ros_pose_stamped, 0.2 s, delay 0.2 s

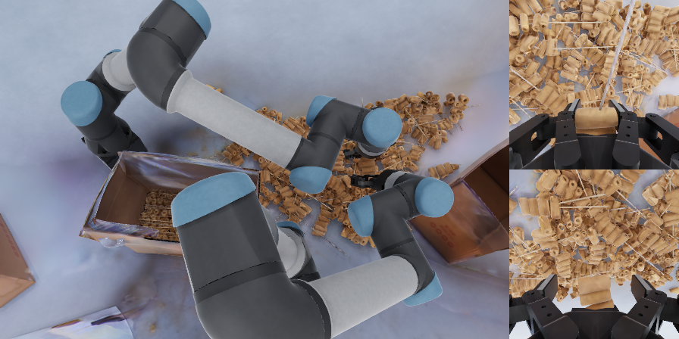R 395 -332 237, 31 42 -85, -70 71 9, 85. L 443 -277 254, 34 4 -94, 79 -56 26, 35. Camera -98 -337 1107, 31 28 -91, 67 -74 0
right_pose: {position: {x: 0.3952, y: -0.3315, z: 0.2374}, orientation: {x: -0.355, y: 0.894, z: 0.142, w: 0.233}}
right_gripper: {position: 0.0848}
left_pose: {position: {x: 0.4430, y: -0.2774, z: 0.2537}, orientation: {x: 0.867, y: 0.467, z: 0.162, w: 0.063}}
left_gripper: {position: 0.0352}

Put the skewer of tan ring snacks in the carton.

right_pose: {position: {x: 0.3797, y: -0.3699, z: 0.2070}, orientation: {x: -0.406, y: 0.885, z: 0.118, w: 0.196}}
right_gripper: {position: 0.0846}
left_gripper: {position: 0.0351}
